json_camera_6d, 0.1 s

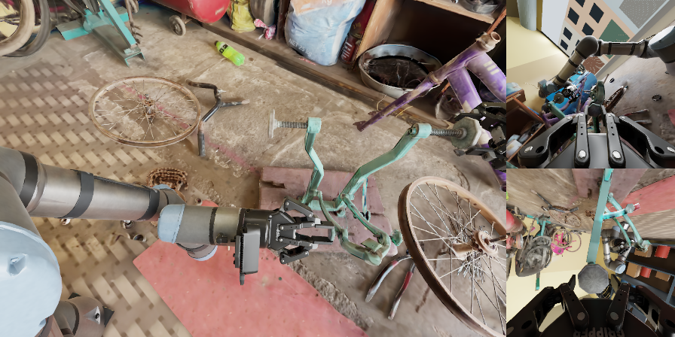R 420 -69 465, -100 -6 4, -7 91 -41, 76. L 143 126 457, 100 6 -4, -5 98 21, 30. Camera 751, -1 -57 -82
{"right": {"position": [0.420, -0.069, 0.465], "rotation": [0.013, 0.407, 0.913, -0.068, 0.912, -0.406], "gripper": 0.076}, "left": {"position": [0.143, 0.126, 0.457], "rotation": [-0.051, 0.210, -0.976, -0.045, 0.976, 0.212], "gripper": 0.030}}

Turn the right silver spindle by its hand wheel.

{"right": {"position": [0.420, -0.069, 0.465], "rotation": [0.024, 0.228, 0.973, -0.065, 0.972, -0.226], "gripper": 0.076}, "left": {"position": [0.143, 0.126, 0.457], "rotation": [-0.018, -0.315, -0.949, -0.067, 0.947, -0.313], "gripper": 0.043}}
